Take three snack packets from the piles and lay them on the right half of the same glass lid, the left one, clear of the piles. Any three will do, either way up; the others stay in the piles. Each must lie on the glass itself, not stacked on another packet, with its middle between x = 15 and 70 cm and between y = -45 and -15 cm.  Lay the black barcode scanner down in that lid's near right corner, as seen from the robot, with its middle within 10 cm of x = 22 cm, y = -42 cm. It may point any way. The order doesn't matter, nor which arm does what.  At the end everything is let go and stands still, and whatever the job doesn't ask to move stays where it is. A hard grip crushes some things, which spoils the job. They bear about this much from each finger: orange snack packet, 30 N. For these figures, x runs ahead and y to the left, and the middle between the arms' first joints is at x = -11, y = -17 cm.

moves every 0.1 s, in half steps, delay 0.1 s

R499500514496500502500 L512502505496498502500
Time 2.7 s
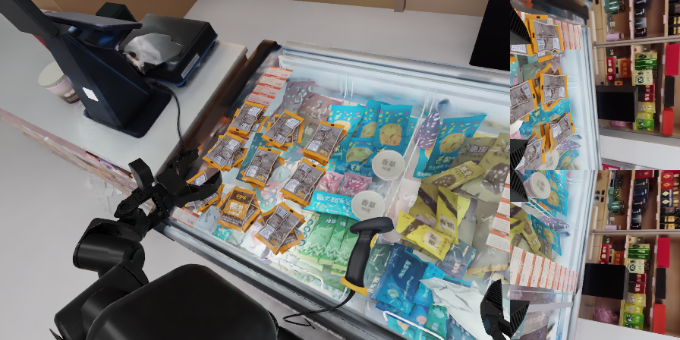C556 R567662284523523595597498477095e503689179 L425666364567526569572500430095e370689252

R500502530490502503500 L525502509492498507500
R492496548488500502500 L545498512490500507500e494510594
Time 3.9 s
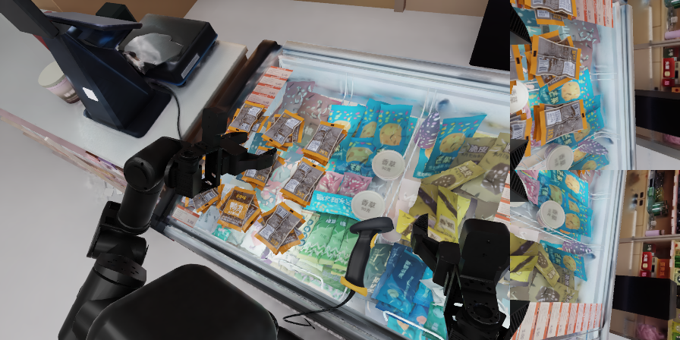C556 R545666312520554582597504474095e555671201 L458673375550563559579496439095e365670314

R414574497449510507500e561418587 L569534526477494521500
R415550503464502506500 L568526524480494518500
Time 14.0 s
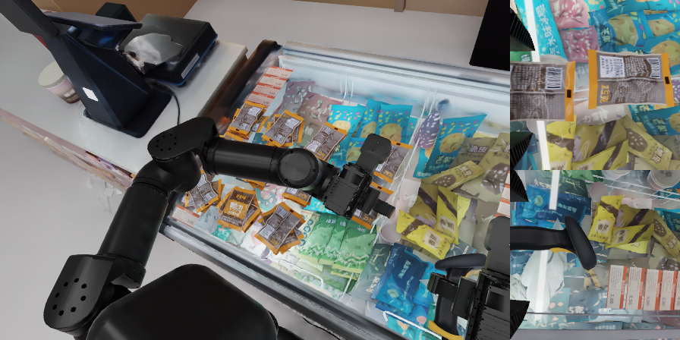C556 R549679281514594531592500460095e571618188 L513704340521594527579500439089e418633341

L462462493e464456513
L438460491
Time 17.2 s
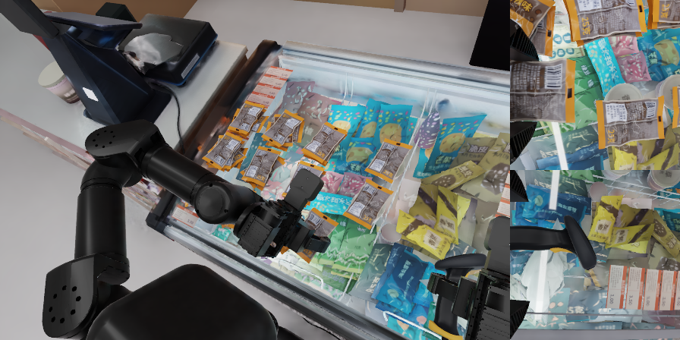C556 R549679281514594531592500460095e571618188 L482694318523594525574499433067e393625343

L577542465
L554550473
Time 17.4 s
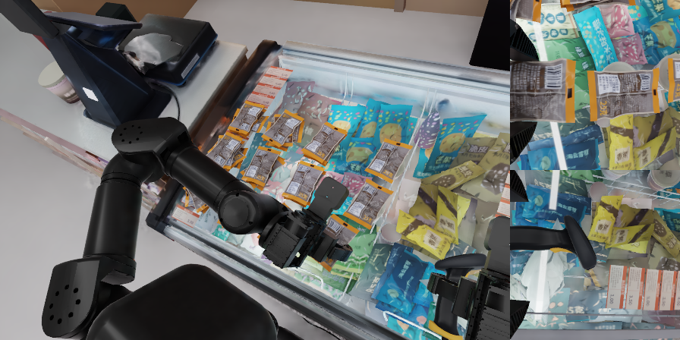C556 R549679281514594531592500460095e571618188 L492697314524594525574499433067e405625343

L526546486e549494494
L509536491e532478496
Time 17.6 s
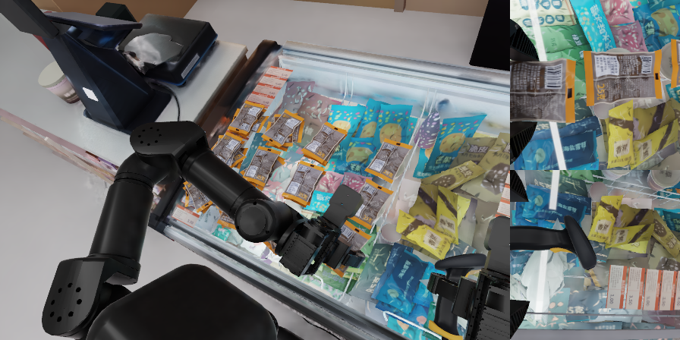C556 R549679281514594531592500460095e571618188 L497702311524594525574499433067e412627343

L499516503
L498506501
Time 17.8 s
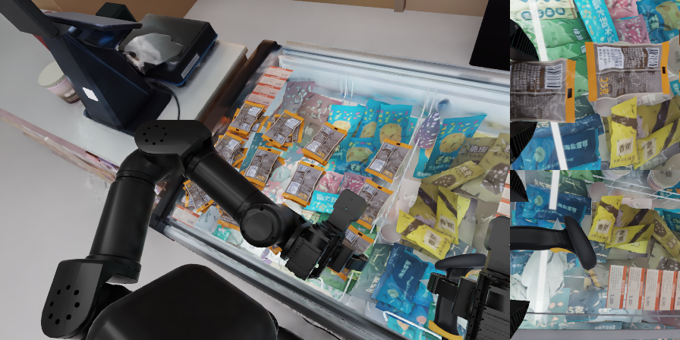C556 R549679281514594531592500460095e571618188 L497705311523594525574499433067e414625342

hold
hold
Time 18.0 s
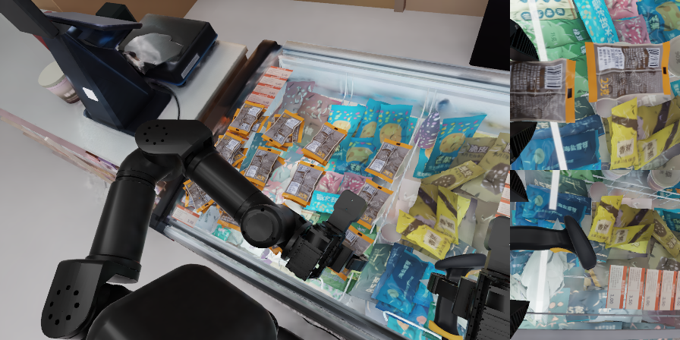C556 R549679281514594531592500460095e571618188 L497705311523594525574500433067e415625342

hold
L499500498501500502529
L499500498500500500529
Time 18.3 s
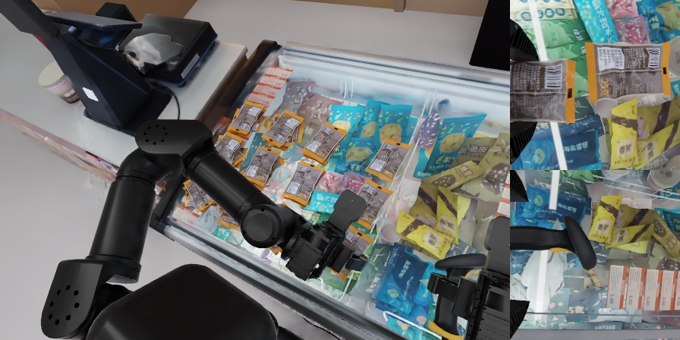C556 R549679281514594531592500460095e571618188 L497705311523594525574500433069e415625342

L500486500500500500523
L498474501500500500510e504456500
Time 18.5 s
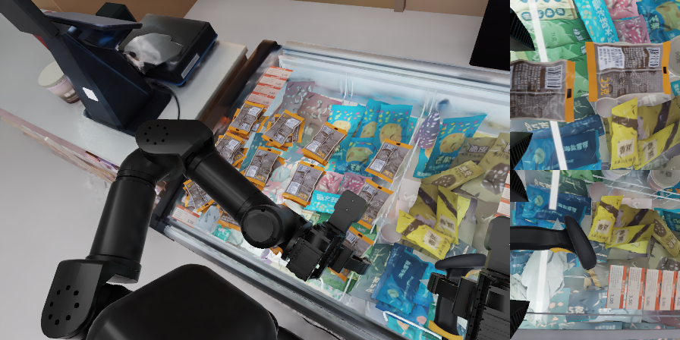C556 R549679281514594531592500460095e571618188 L497705311523594525574500433089e415624342

L498448501e499436498
L496428505
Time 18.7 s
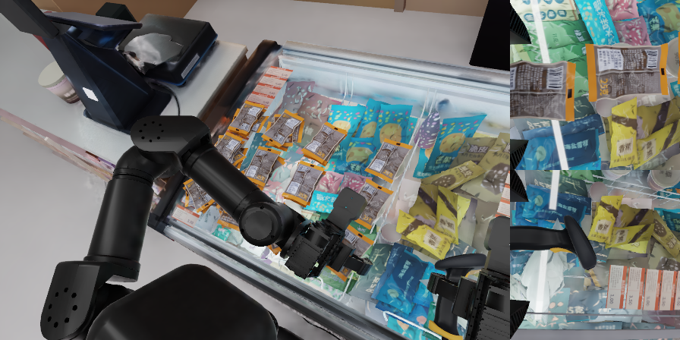C556 R549679281514594531592500460095e571618188 L497702311523594525575500433095e415620342

L492420507
L490420507
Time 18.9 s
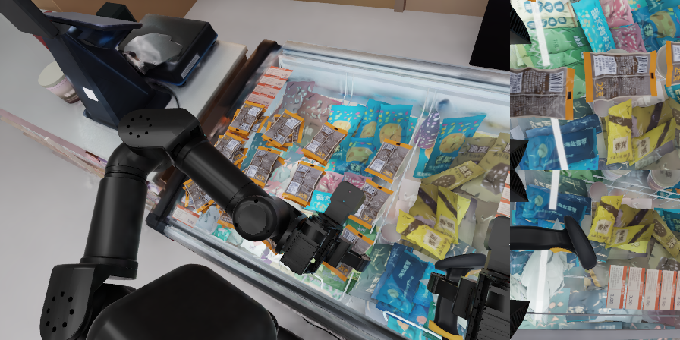C556 R549679281514594531592500460095e571618188 L496694311522594525575500433095e413614342

L490436507
L492452507e481458494
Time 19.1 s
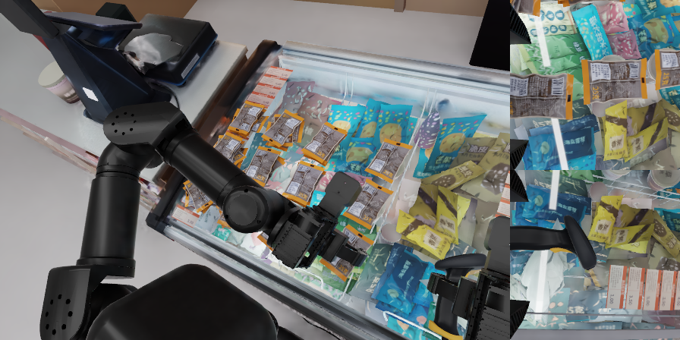C556 R549679281514594531592500460095e571618188 L495687312523594525575500433095e410610342

L494476501e491470496
L498490501
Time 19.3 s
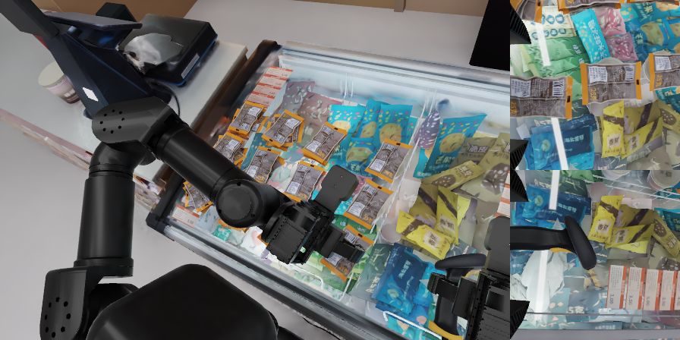C556 R549679281514594531592500460095e571618188 L494683313523594525575499433095e409607342

L496502497
hold
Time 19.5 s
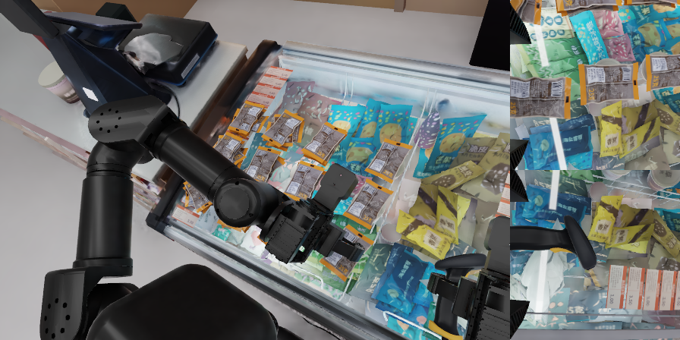C556 R549679281514594531592500460095e571618188 L494682313523594525574500433095e409606342

hold
hold
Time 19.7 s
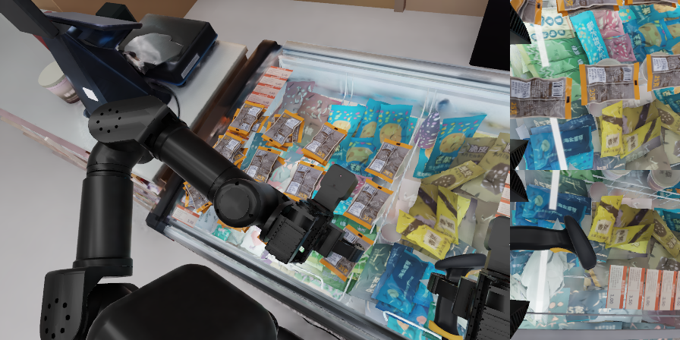C556 R549679281514594531592500460095e571618188 L494683313523594525574500433095e409606342

hold
hold
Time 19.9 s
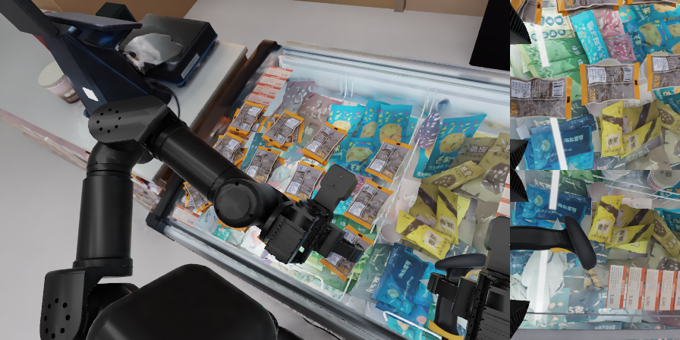C556 R549679281514594531592500460095e571618188 L494683313523594525574500433095e409606342

hold
hold
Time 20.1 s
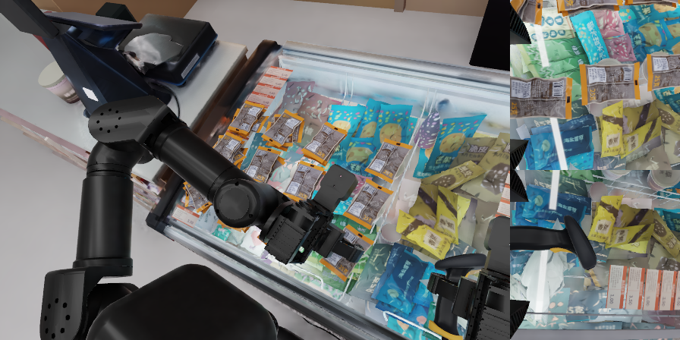C556 R549679281514594531592500460095e571618188 L494683313523594525574500433095e409606342

hold
hold
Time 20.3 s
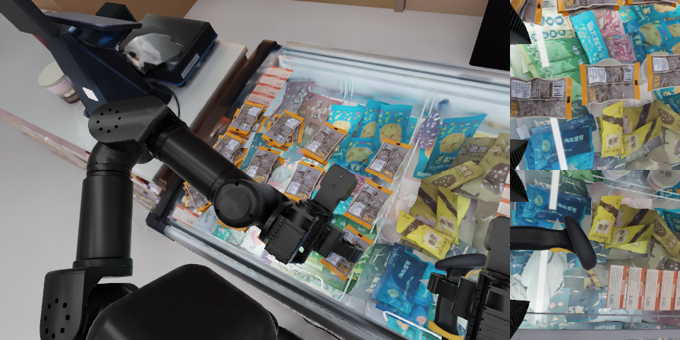C556 R549679281514594531592500460095e571618188 L494683313523594525574500433095e409606342

hold
hold
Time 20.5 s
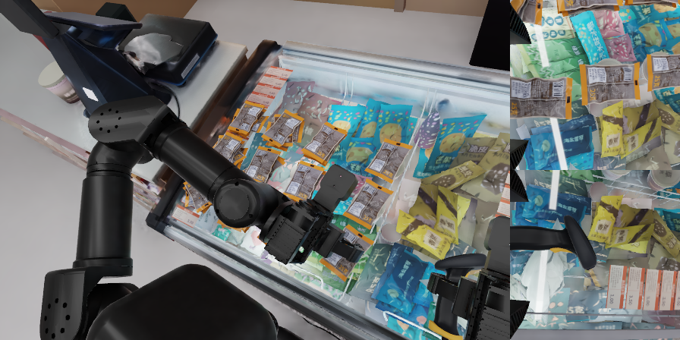C556 R549679281514594531592500460095e571618188 L494683313523594525574500433095e409606342

hold
hold
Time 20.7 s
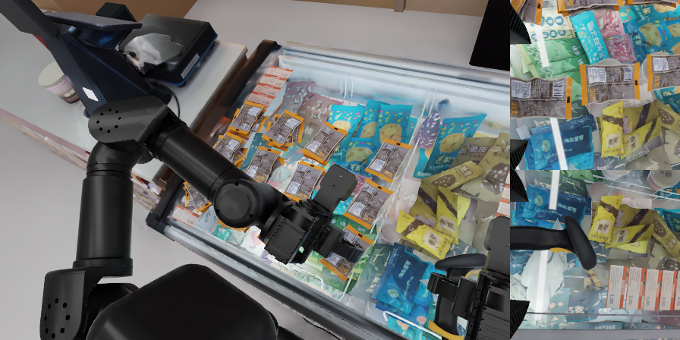C556 R549679281514594531592500460095e571618188 L494683313523594525574500433095e409606342

done
